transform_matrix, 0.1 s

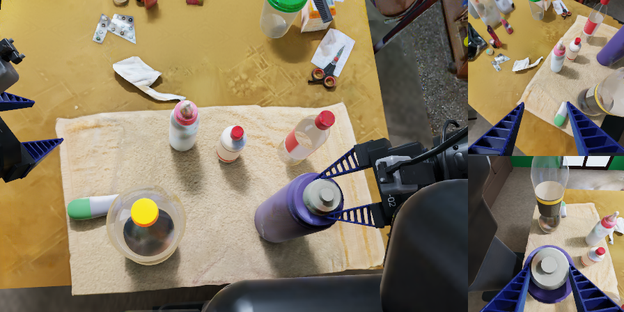R 202 -43 291, -11 78 -62, 99 14 0, 53. L 298 344 329, 41 -54 -73, -80 -61 0, 63. Camera 104 190 860, 27 -17 -95, -4 -99 16
right matrix: -0.091 0.990 -0.112 0.202 0.614 0.144 0.776 -0.043 0.784 0.002 -0.621 0.291; gripper: 0.053
left matrix: 0.444 -0.795 0.413 0.298 -0.582 -0.606 -0.542 0.344 0.681 0.000 -0.732 0.329; gripper: 0.063

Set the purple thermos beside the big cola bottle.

right matrix: -0.091 0.990 -0.111 0.202 0.614 0.144 0.776 -0.043 0.784 0.002 -0.620 0.295; gripper: 0.013
